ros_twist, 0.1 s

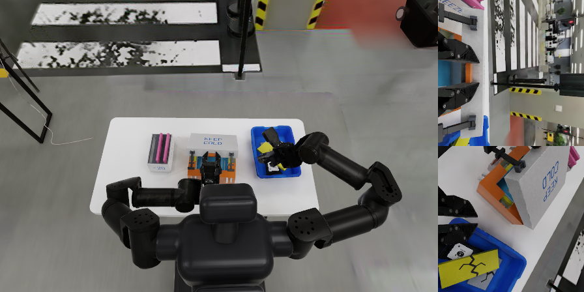R 417 -209 237, 39 28 -88, 59 -81 0, 10. L 428 26 256, 94 -6 -33, -6 -100 0, 34. Camera -129 30 1339, 49 -3 -87, -3 -100 2

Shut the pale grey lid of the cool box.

right_twist: {linear: {x: 0.000, y: 0.000, z: 0.000}, angular: {x: 0.00, y: 0.00, z: 0.00}}
right_gripper: {position: 0.010}
left_twist: {linear: {x: -0.063, y: 0.004, z: -0.092}, angular: {x: -0.02, y: -0.05, z: 0.01}}
left_gripper: {position: 0.000}
